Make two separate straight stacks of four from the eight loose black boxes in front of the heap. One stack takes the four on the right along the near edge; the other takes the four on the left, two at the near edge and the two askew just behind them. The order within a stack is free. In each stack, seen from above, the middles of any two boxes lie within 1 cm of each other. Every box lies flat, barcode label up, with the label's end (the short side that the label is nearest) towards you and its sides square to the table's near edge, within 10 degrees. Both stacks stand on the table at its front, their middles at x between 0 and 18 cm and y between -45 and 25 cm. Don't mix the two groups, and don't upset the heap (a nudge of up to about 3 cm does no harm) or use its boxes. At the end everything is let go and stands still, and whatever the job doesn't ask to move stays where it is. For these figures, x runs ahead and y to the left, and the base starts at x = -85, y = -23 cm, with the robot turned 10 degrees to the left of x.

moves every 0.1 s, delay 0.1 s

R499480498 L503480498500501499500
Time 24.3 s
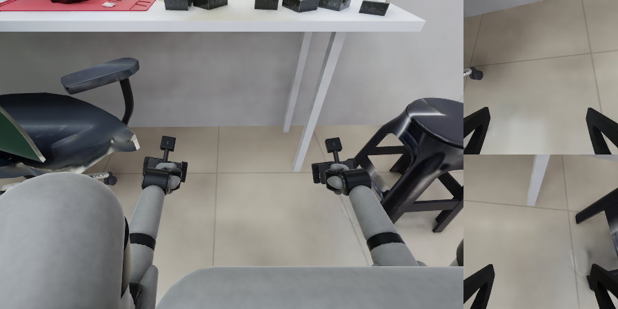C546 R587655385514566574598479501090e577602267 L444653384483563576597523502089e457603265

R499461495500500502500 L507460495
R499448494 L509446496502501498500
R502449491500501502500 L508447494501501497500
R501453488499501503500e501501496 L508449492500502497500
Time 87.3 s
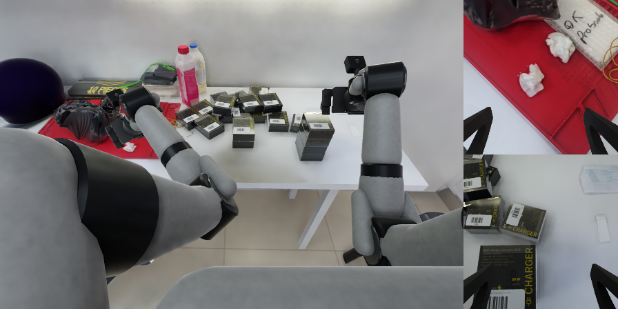C546 R578596393502570572600499498090e566592289 L422619387456576548575501567084e491579299

R497499500
R498499500
hold
B503496500
B506492500
B508488500
B510485500
B511484500
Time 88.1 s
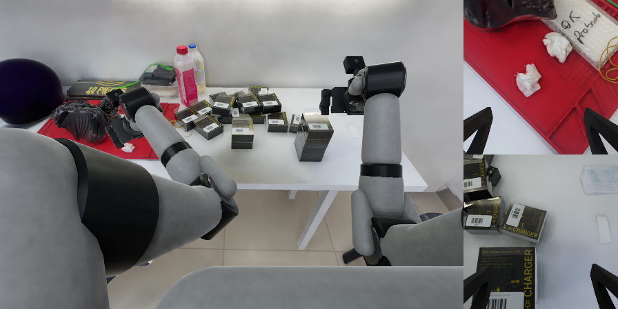C546 R576594388502570572600499498090e565590284 L421616382456576548575501566084e490577295

B511484500
B511484500
B511484500
B511484500
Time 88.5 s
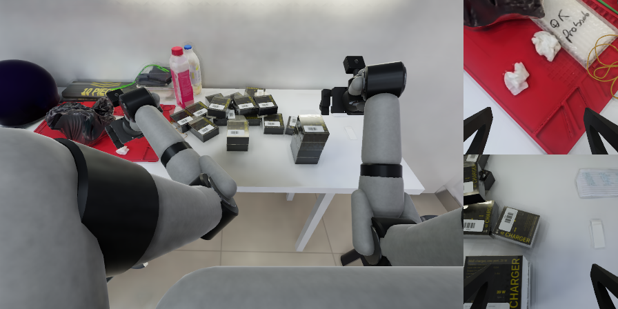C546 R578593394501570572600499499090e568590290 L424616387456576548574501567084e493577300

B511484500
B511484500
B510484500
B510484500
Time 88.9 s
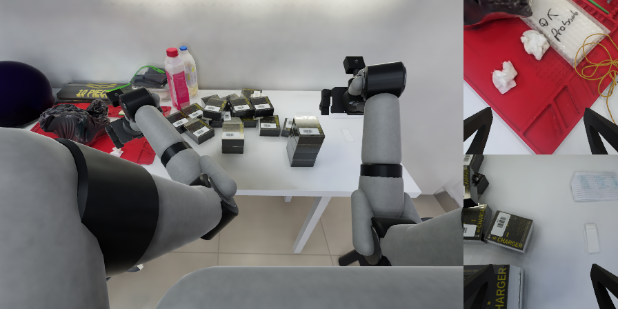C546 R576598394501570571600499499090e566594289 L421620387456576548574501567084e491581300

B510484500
B511484500
B511484500
B511483500
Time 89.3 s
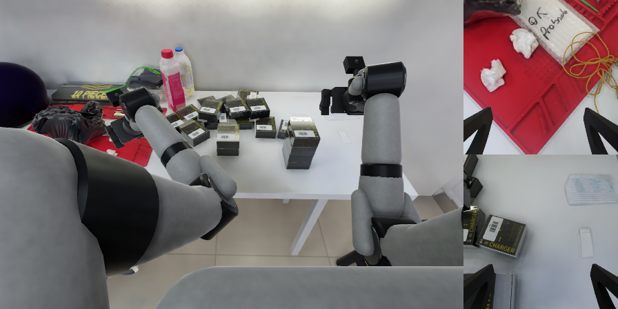C546 R577596392502570571600499498090e565592288 L422618387457576548575501566084e490579299

B511483500
B511483500
B511484500
B511484500
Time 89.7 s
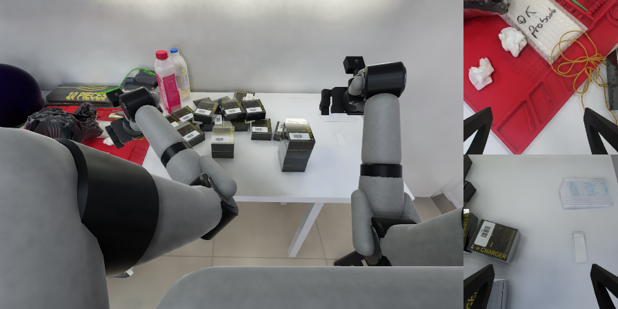C546 R578597392502570571600499498090e567593288 L424620386456576548575501566084e492580299

B511484500
B510484500
B510484500
B510484500
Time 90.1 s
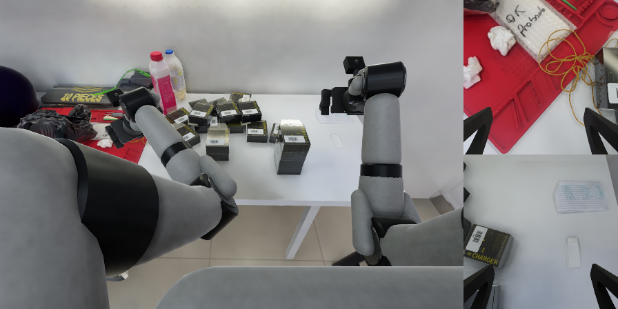C546 R579594391502570571600499498090e568589286 L425616385456576548575501567084e493577297

B511484500
B511484500
B511484500
B511484500
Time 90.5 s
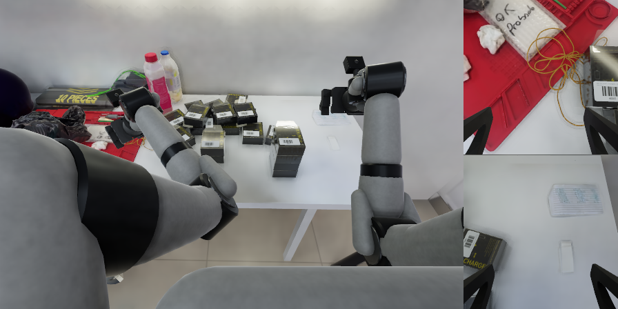C546 R578596389502570571600499499090e567592285 L423619383456576548575501567084e492580295

B511484500
B511484500
B511484500
B511484500
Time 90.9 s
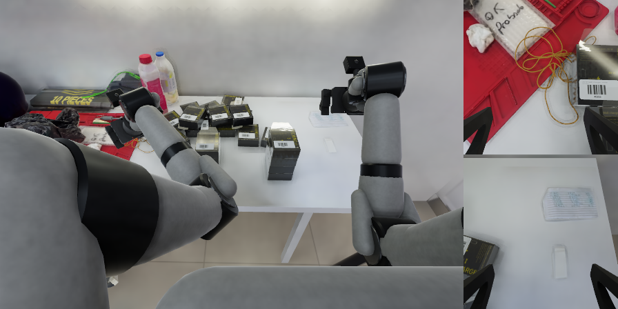C546 R578597394502570571600499498090e567593290 L423620389457576548575501566084e491580301

B510484500
B510484500
B510484500
B511484500
